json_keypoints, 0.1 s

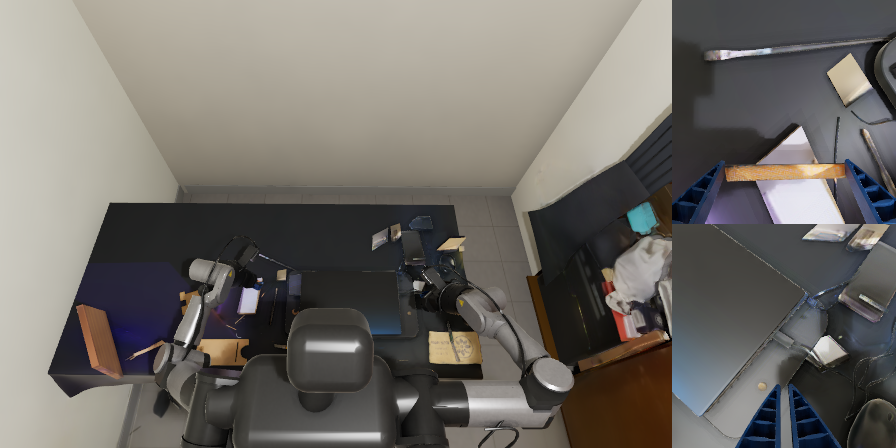R 368 -334 158, 40 35 -85, 66 -75 0, 6. L 464 274 69, 37 -20 -91, -48 -88 -1, 90. Camera -96 -41 1402, 51 0 -86, 1 -100 0
{"right": {"points": [320.5, -376.0, 259.6, 359.7, -323.9, 158.0, 377.1, -343.6, 158.0]}, "left": {"points": [419.1, 297.7, 177.5, 437.3, 225.9, 68.4, 490.3, 321.8, 69.1]}}

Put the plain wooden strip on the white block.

{"right": {"points": [320.5, -375.9, 259.5, 359.8, -323.9, 157.9, 377.0, -343.5, 157.9]}, "left": {"points": [394.5, 305.3, 151.6, 413.3, 238.0, 42.4, 462.4, 323.3, 42.6]}}
